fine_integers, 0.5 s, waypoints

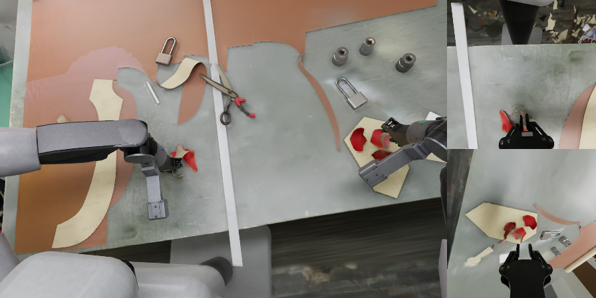R 413 -520 86, 36 0 -93, 71 65 27, 24. L 330 60 23, 1 1 -100, -17 98 1, 6. Camera 148 -206 852, 28 14 -95, 4 -99 -13
41296,-51964,8616,11792,25437,2211,2379,33008,5960,2343,-2710,31163,101,615

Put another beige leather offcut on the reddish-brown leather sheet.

41307,-51949,8642,11809,25437,2211,2362,36188,8025,6496,-5118,30902,108,0
